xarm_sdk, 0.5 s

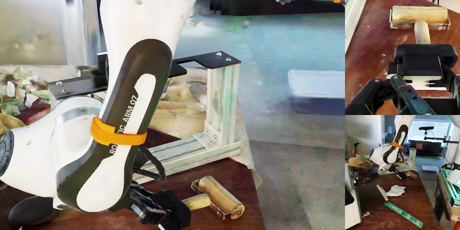R 466 -71 54, -49 -58 -65, -76 65 -1, 55. Camera 252 527 610, 26 -84 -48, -95 -30 0
arm.set_servo_cartesian([466.4, -71.1, 54.3, -179.3, -49.8, -130.9])
arm.set_gripper_position(534)

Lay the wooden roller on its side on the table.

arm.set_servo_cartesian([474.5, -77.8, 37.8, -181.1, -50.9, -128.9])
arm.set_gripper_position(146)
